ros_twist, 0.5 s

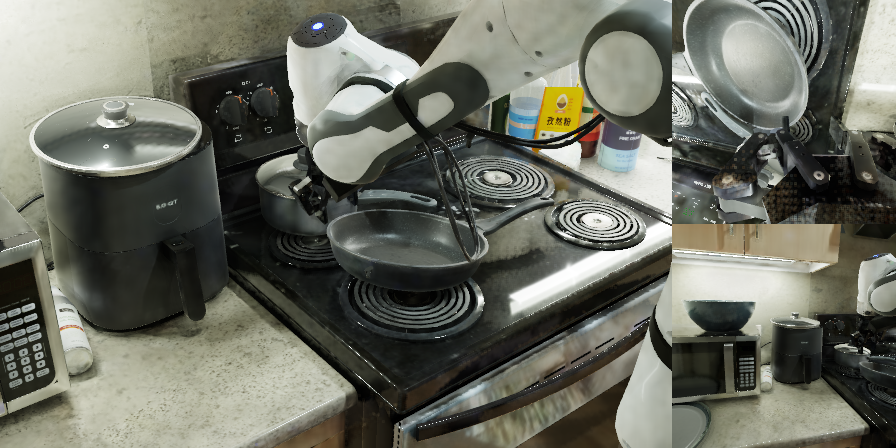R 594 -119 180, 20 -34 -92, 26 92 -28, 52. Camera -144 716 791, 58 -65 -50, -75 -67 0

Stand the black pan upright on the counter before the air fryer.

twist: {linear: {x: 0.012, y: -0.012, z: -0.071}, angular: {x: 0.06, y: 0.20, z: -0.04}}
gripper: {position: 0.040}
